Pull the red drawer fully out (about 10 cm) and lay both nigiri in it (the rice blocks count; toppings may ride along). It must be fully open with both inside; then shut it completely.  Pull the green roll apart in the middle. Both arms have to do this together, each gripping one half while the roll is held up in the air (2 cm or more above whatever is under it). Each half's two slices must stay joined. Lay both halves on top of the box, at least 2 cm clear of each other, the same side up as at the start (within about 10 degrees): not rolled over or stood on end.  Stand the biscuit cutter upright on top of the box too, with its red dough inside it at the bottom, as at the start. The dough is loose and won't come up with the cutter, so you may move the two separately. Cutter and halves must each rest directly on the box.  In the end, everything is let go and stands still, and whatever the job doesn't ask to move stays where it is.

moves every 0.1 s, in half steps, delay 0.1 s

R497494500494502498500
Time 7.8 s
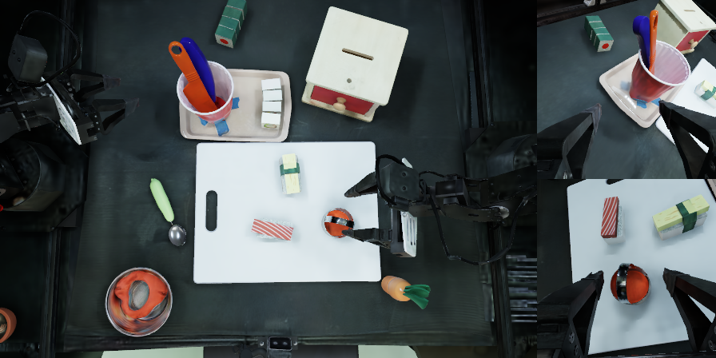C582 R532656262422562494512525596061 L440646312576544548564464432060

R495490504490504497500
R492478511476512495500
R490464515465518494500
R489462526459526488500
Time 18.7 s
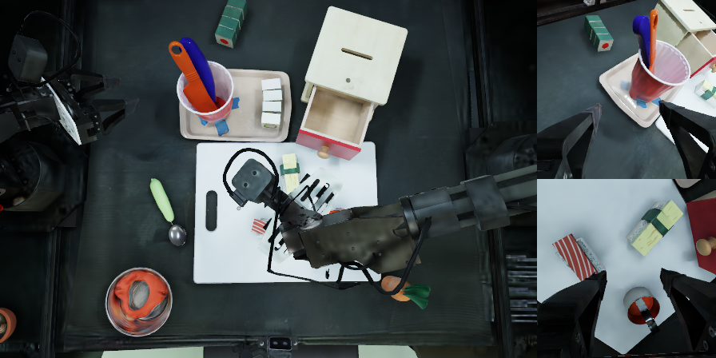C582 R510655265494597525558483580055 L440646312576544548564464432060

R462488463474448489500
R462488463474450489500
R464488467477458491500
R468488472479466495500
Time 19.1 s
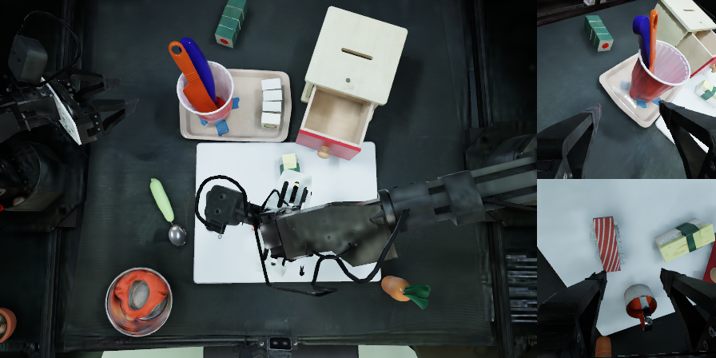C582 R504655258499600508522492597055 L440646312576544548564464432060

R474488481485476497500
R479486488488484499500
R485488494492494501500
R485490497495500504500
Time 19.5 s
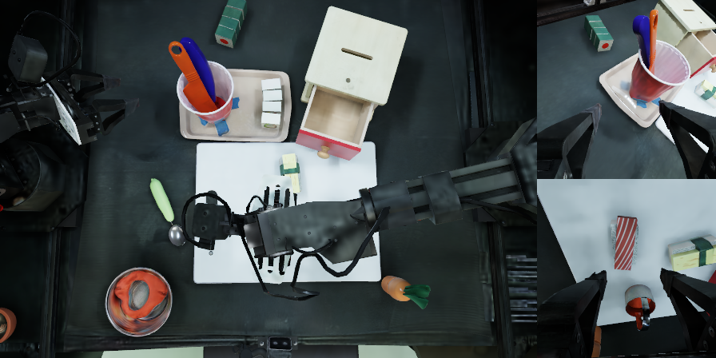C582 R502654255502600502509498600055 L440646312576544548564464432060

R486490500
R487490501
R487490501
R489490502
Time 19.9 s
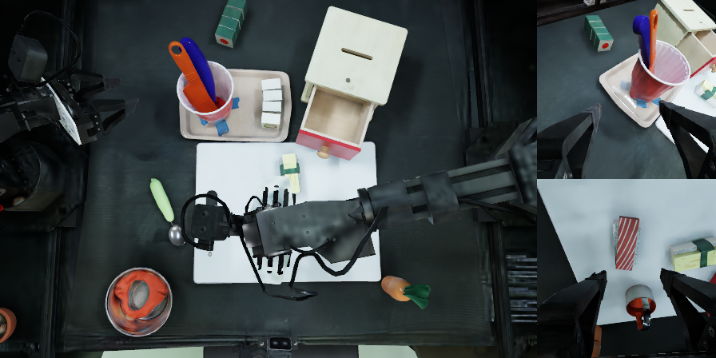C582 R502654255502600502509498600055 L440646312576544548564464432060

R492492501
R494494501
R496494499
hold
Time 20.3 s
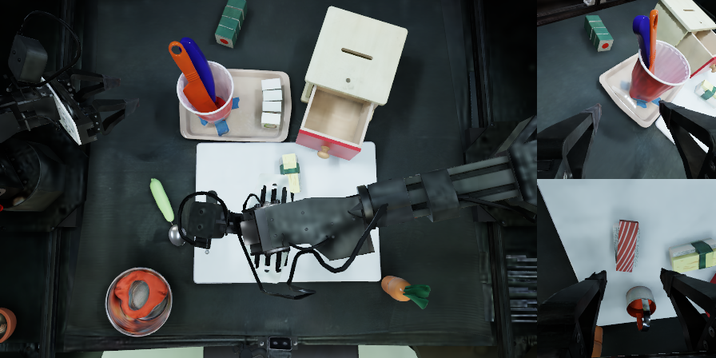C582 R501654255501600501510499599055 L440646312576544548564464432060

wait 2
R500506500
R501516498
R504538498
R510562497
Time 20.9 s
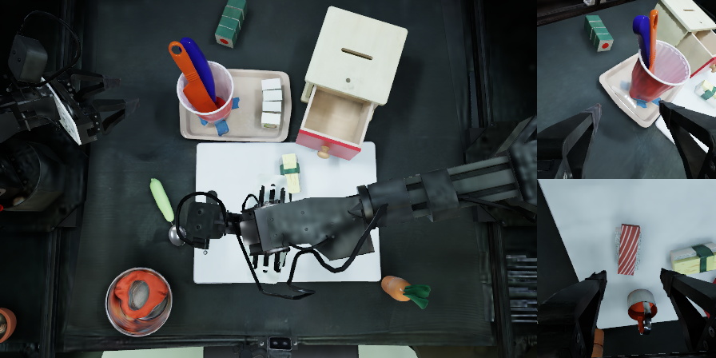C582 R500655255498600500510500600055 L440646312576544548564464432060

R511582495
R512592497
R514582498
R516570499
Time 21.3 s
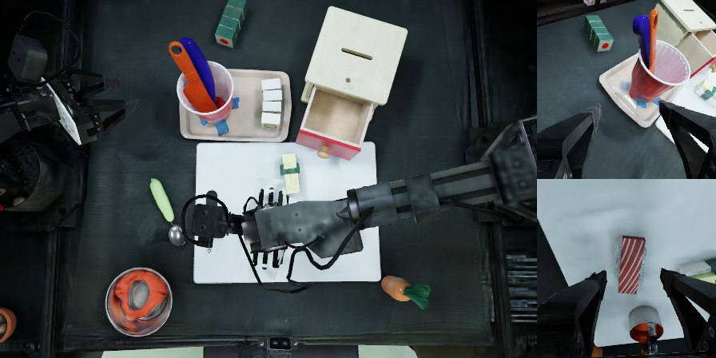C582 R499667255498600500510500600055 L440646312576544548564464432060

R511550498
R507538497
R507526497
R508518499
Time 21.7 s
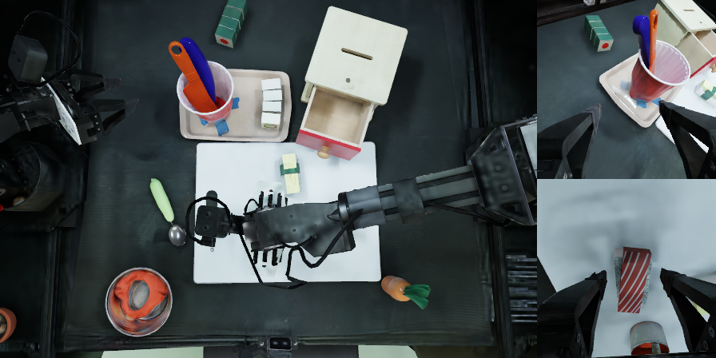C582 R499673255499600501510500600055 L440646312576544548564464432060

R507510497
R507508497
R507508497500500497465
R507508497500500497465
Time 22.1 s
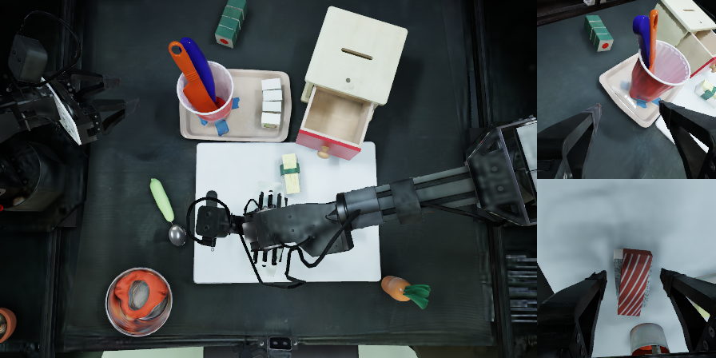C582 R499673255499600500510500600043 L440646312576544548564464432060

R507506497500500497478
R507508497500500497485
R506506499501500498485
R506506499501500498485
R500492497
R495478497
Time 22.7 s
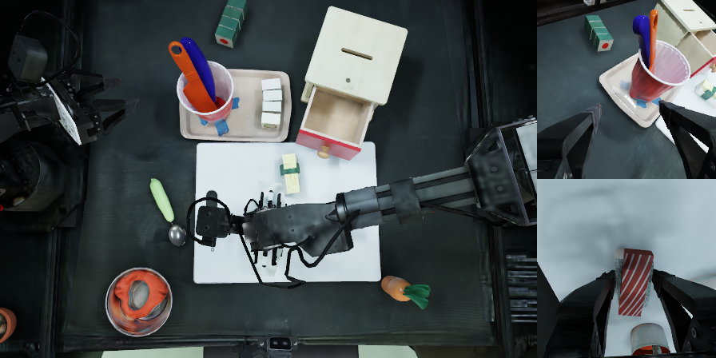C582 R499673255500600500510500599036 L440646312576544548564464432060

R497456500500504500490
R498432503498508503490
R503420520496524509490
R508410533495538514490
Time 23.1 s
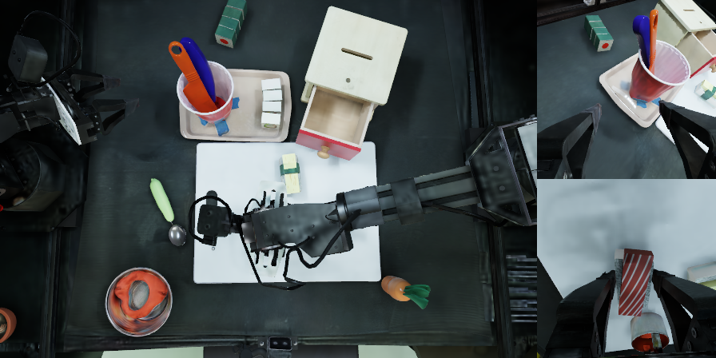C582 R501669255503600500514499599036 L440646312576544548564464432060

R518418554496552517490
R524428566494560515490
R527432566494564515490
R527432566493564517490
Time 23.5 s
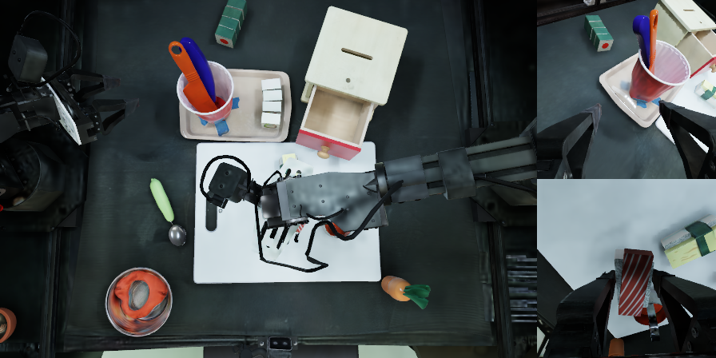C582 R505658263496600497544504590036 L440646312576544548564464432060

R528434564493564517490
R530436565494564515490
R530442568494564515490
R532448569495564514490
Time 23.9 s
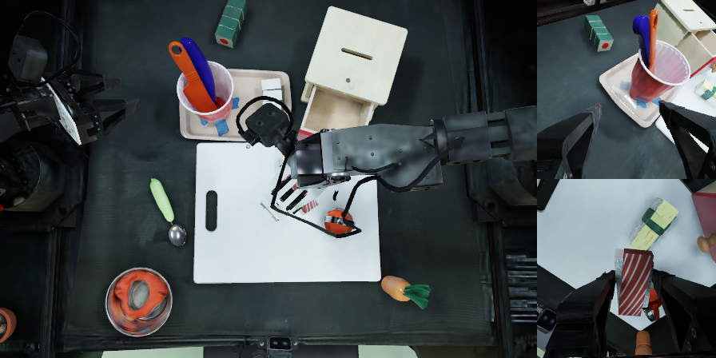C582 R512647274486599496579514560036 L440646312576544548564464432060

R534462573495564514490
R539476577495564514490
R538486581495564514490
R538492584496562512490
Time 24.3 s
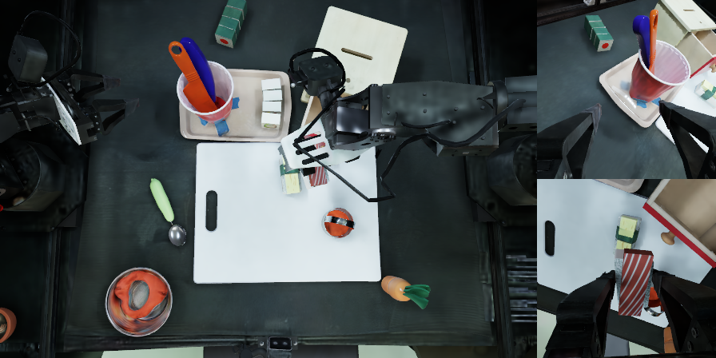C582 R518643284478598499594521528036 L440646312576544548564464432060

R538494581496560512490
R539496580496560512490
R534496569497552510490
R530498558499544509490
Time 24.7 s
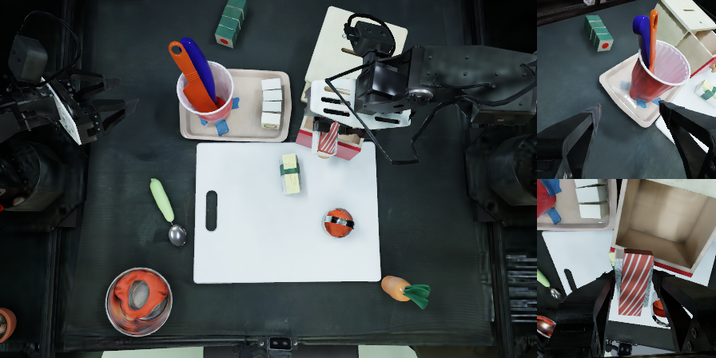C582 R525642299472596505595529486036 L440646312576544548564464432060

R521498542501530506490
R516498533500520503490
R509498521500510503490
R505500513
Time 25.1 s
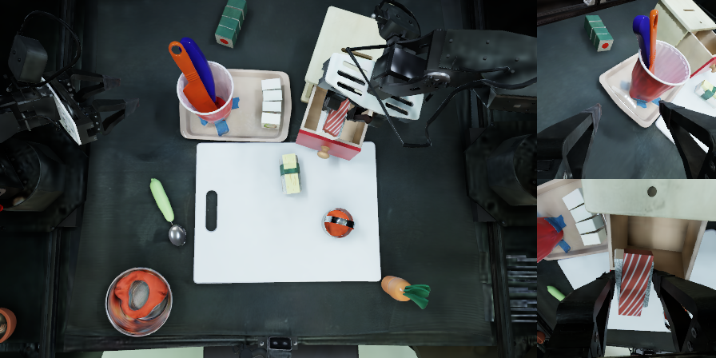C582 R528642303470595508591531472036 L440646312576544548564464432060

R503498510
R503500507
R503498507
R503500507
R501498506
R501500506
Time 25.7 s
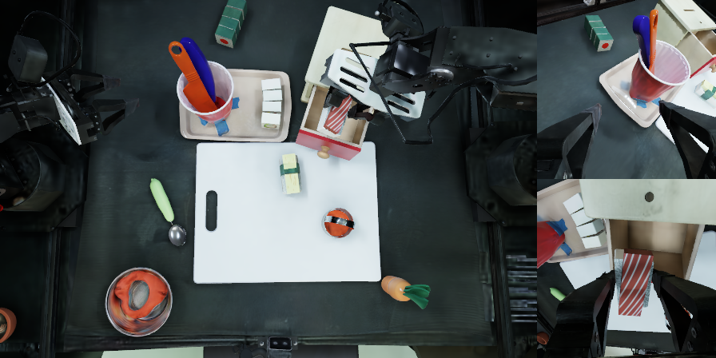C582 R528642304470595508591532472036 L440646312576544548564464432060

R502500504
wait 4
R499502502
R502506501
R502520504
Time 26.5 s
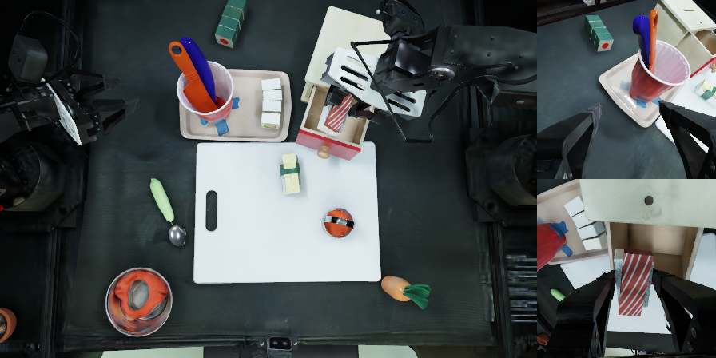C582 R528642305469595509590532471036 L440646312576544548564464432060

R501532506
R499548504
R499562502
R499566502
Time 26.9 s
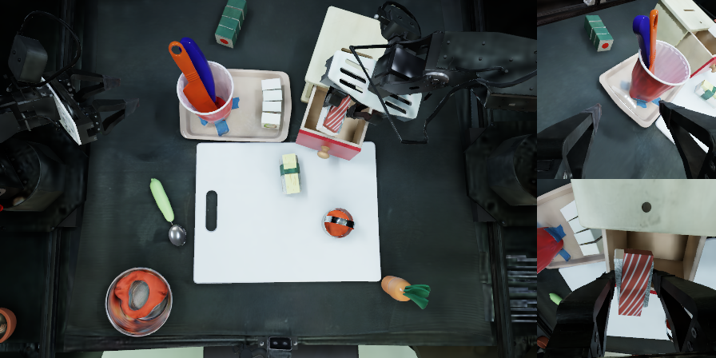C582 R528647305469594509590533471036 L440646312576544548564464432060

R497568500
R499572502
R500582503500500493490
R507586505501500491490
